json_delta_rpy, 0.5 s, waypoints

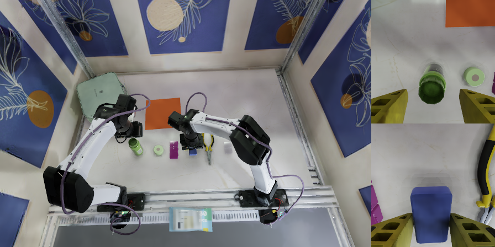R 231 -12 33, -2 -3 -100, 4 -100 3, 36. L 261 251 148, 27 5 -96, 4 -100 -4, 54. Camera -161 -7 925, 51 2 -86, -2 -100 -4

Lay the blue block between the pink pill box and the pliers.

{"right": {"position": {"x": 6.9, "y": 6.0, "z": -18.6}, "rotation": {"roll": 0.9, "pitch": -0.7, "yaw": -2.0}, "grip": 0.59}, "left": {"position": {"x": -9.9, "y": 35.2, "z": 20.3}, "rotation": {"roll": -2.4, "pitch": 1.3, "yaw": -2.4}}}
